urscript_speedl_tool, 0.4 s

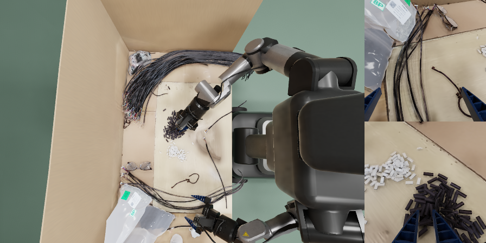R -2 1041 64, -47 72 -51, -72 2 69, 17. L 51 966 -316, -78 57 25, 30 -1 95, 101. Camera 1096, 1 100 10, 100 -1 0

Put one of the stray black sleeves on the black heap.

speedl(in_tool([-0.045, 0.134, -0.043, -0.13, -0.08, 0.13]), a=5) # right
rq_move(213) # right
speedl(in_tool([0.000, 0.000, 0.000, 0.00, 0.00, 0.00]), a=5) # left
rq_move(0) # left
